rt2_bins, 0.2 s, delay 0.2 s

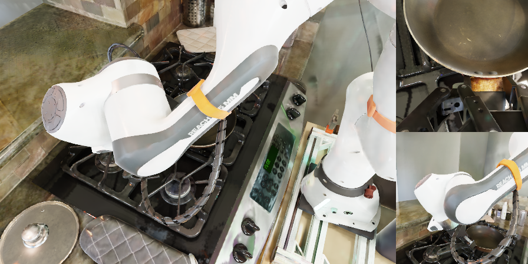R 425 162 138, -18 -56 -81, -96 28 1, 41. Camera 189 482 685, 28 -55 -79, -89 -45 0

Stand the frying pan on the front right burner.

0 129 104 128 128 128 125 250
